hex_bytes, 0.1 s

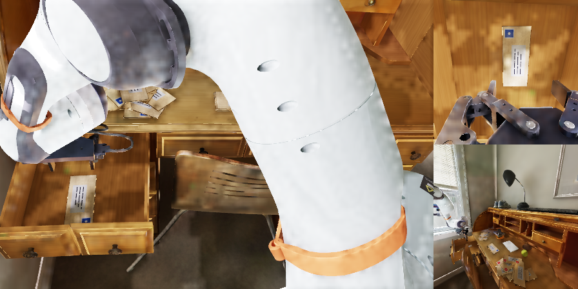R -258 746 525, 0 100 1, -99 0 -14, 87. Camera 713, 9 76 64, 99 -11 0

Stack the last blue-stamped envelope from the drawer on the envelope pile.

7FE800839800800800016
